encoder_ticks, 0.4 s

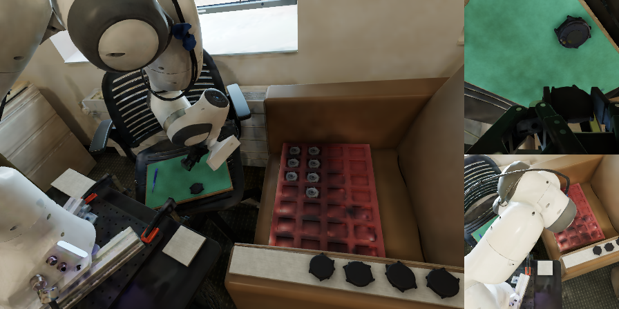R joints -45 61 29 -127 -3 165 -111, 431 29 -136, -9 49 -87, -99 1 11, 46. Camera 21 -546 545, 52 48 -71, 52 -83 -19
1536,2737,2379,598,2016,3928,781,46

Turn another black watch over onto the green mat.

1472,2931,2426,720,1984,3913,661,6
